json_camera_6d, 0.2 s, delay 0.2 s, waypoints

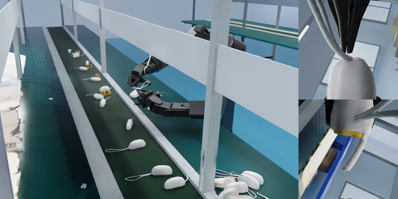R -110 -92 1920, -23 52 -82, 31 -76 -57, 3. L -70 -43 1872, -71 -50 50, -14 79 59, 29. Camera 808, 0 -94 -34
{"right": {"position": [-0.110, -0.092, 1.920], "rotation": [0.922, 0.386, -0.017, 0.308, -0.760, -0.573], "gripper": 0.003}, "left": {"position": [-0.070, -0.043, 1.872], "rotation": [0.693, -0.347, 0.632, -0.143, 0.793, 0.592], "gripper": 0.029}}

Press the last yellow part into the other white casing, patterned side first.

{"right": {"position": [-0.110, -0.098, 1.942], "rotation": [0.925, 0.379, -0.011, 0.306, -0.763, -0.570], "gripper": 0.004}, "left": {"position": [-0.063, -0.009, 1.856], "rotation": [0.554, -0.561, 0.615, 0.096, 0.777, 0.622], "gripper": 0.016}}
